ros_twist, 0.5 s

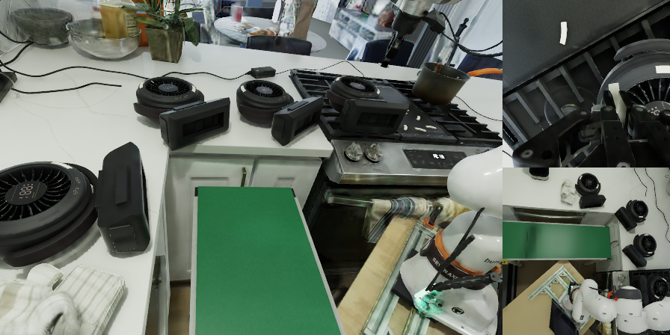R 445 -453 223, 8 -12 -99, -32 94 -14, 11. Camera 180 637 486, 44 -64 -63, -74 -66 15

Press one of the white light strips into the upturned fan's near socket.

twist: {linear: {x: 0.162, y: 0.227, z: 0.000}, angular: {x: -0.16, y: -0.08, z: 0.16}}
gripper: {position: 0.000}
